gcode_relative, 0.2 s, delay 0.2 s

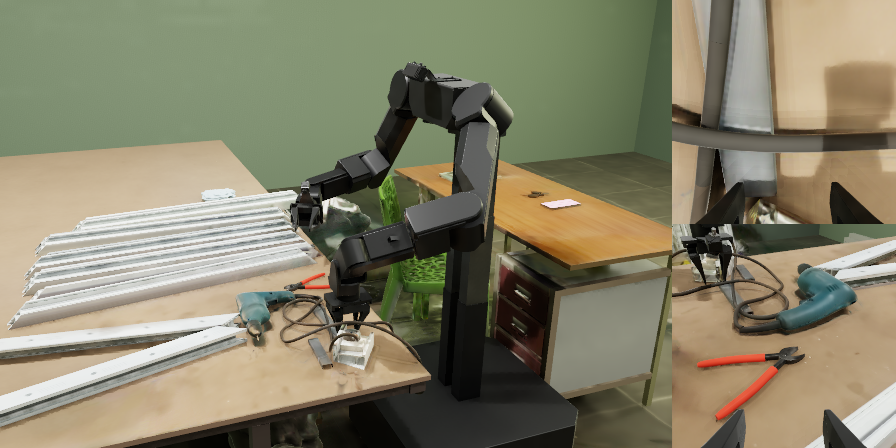R 390 -128 117, 42 88 -21, 90 -43 0, 40. L 427 342 25, -1 -5 -100, -100 -1 1, 43. Camera 947 1683 820, -32 -88 -34, -94 34 0

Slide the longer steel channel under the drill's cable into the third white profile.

T1 G91 G1 X0.0 Y0.0 Z0.0 A0.0 B0.0 C0.0 S40.7
T2 G91 G1 X0.0 Y0.1 Z-0.2 A0.0 B0.0 C0.0 S43.0
